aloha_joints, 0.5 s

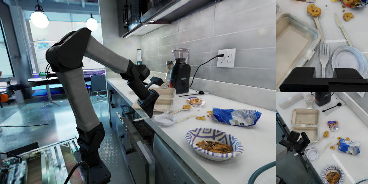R joints 12 78 52 -32 20 28, 307 26 15, 55 -23 -80, -37 -93 2, 7. Camera -103 -444 283, 58 78 -23, 80 -60 -4
[0.215, 1.370, 0.904, -0.557, 0.356, 0.487, 0.10]

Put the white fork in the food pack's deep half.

[0.214, 1.366, 0.902, -0.527, 0.347, 0.479, 0.00]
